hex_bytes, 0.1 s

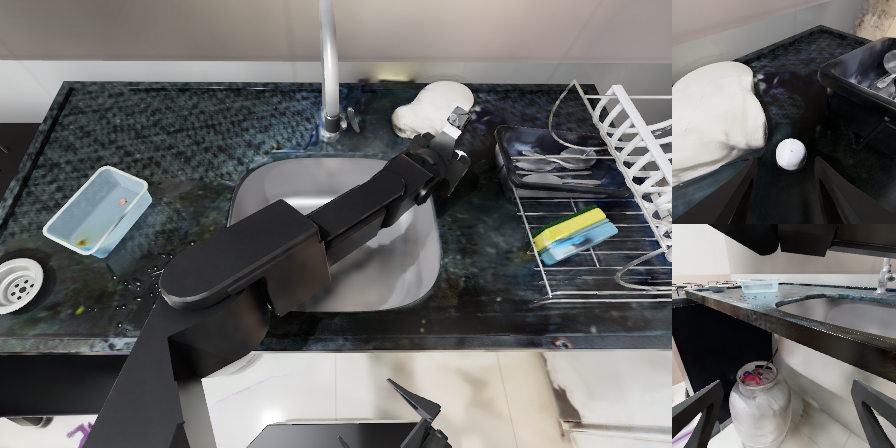R 55 561 -9, -71 -1 71, 71 0 71, 99. L 221 506 413, 63 42 65, 72 0 -70, 45. Camera 553, 1 89 46, 100 -1 0

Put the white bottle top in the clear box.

8008008008008008000027BE81A83C80080080089E
